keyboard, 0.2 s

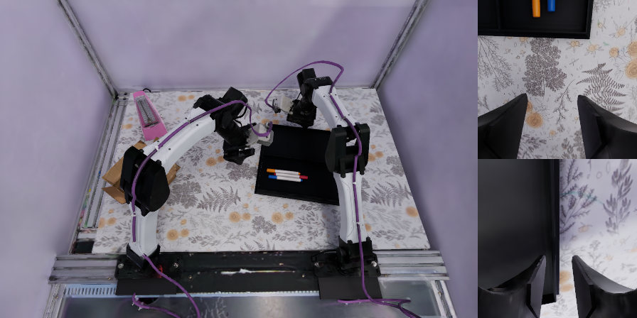R 245 896 695, -14 97 22, 16 -20 97, 30. L 0 796 490, 52 85 -5, -13 1 -99, 52. Camera 958, -1 86 51, 100 1 0

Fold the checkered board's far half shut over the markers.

-
